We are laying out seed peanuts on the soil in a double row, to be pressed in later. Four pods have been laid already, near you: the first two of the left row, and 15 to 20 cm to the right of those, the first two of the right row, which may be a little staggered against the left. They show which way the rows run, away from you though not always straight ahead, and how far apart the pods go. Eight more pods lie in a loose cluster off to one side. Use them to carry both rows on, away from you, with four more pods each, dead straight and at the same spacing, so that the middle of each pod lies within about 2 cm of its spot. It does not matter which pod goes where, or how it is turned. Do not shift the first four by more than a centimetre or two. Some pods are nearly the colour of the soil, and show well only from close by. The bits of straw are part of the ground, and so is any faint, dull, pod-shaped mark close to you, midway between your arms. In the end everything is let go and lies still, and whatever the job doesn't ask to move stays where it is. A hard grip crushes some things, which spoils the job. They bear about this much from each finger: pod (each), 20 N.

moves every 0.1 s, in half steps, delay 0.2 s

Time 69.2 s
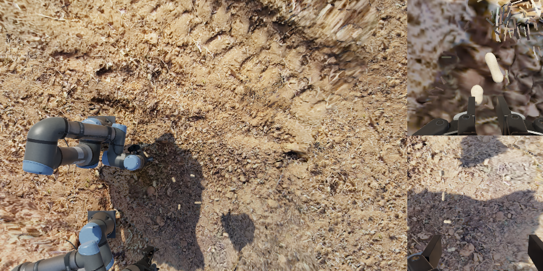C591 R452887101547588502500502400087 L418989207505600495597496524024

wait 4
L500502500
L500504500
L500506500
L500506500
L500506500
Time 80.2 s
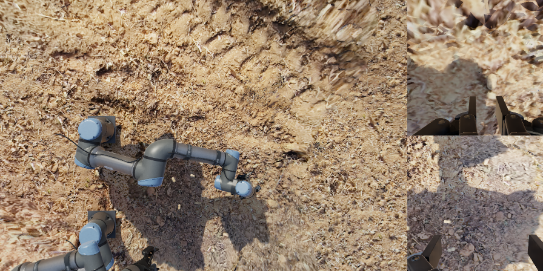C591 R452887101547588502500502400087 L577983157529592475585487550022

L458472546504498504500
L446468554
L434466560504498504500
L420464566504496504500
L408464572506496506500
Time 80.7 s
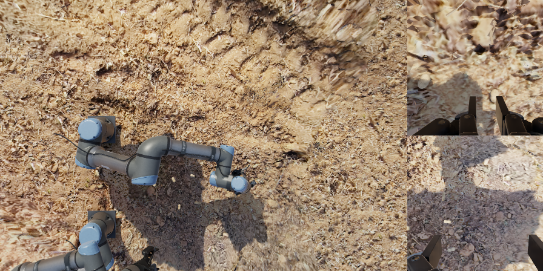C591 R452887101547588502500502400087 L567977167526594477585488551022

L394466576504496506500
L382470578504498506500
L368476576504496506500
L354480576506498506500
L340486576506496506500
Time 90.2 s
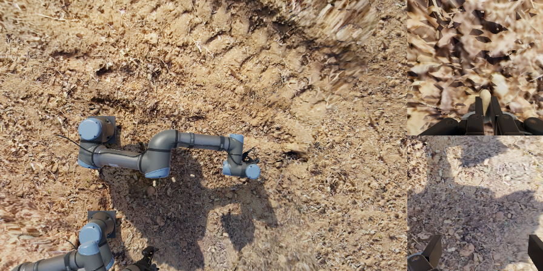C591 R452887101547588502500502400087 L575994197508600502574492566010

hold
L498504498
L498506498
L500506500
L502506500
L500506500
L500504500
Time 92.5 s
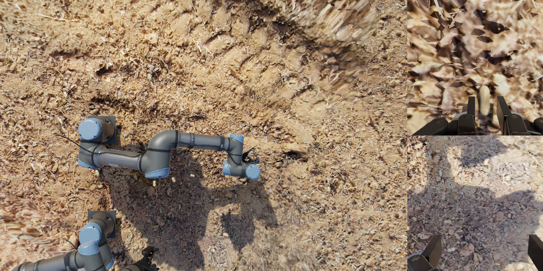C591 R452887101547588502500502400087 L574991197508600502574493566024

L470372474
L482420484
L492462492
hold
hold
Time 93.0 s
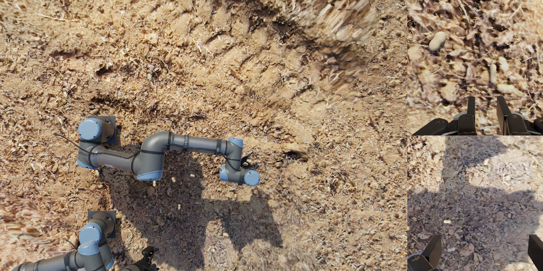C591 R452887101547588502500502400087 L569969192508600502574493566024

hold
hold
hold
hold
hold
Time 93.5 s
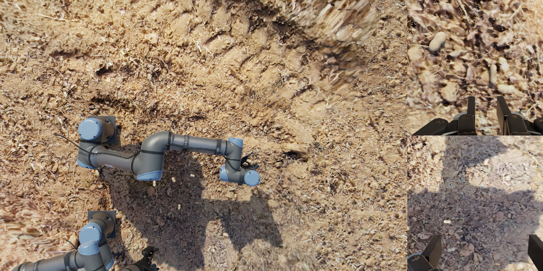C591 R452887101547588502500502400087 L569969192508600502574493566024

hold
hold
hold
hold
hold
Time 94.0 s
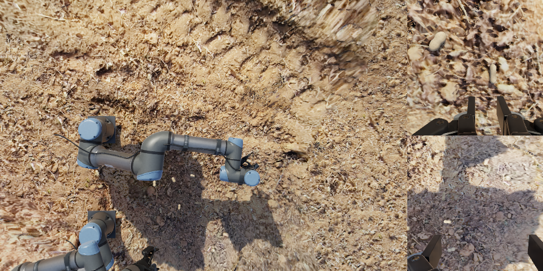C591 R452887101547588502500502400087 L569969192508600502574493566024

hold
hold
hold
hold
hold
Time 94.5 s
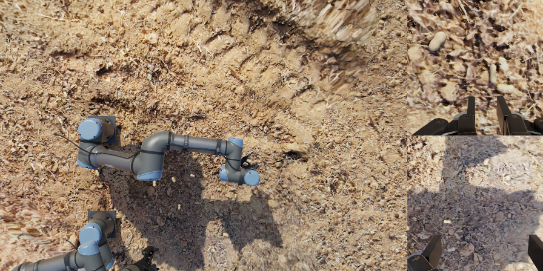C591 R452887101547588502500502400087 L569969192508600502574493566024

done
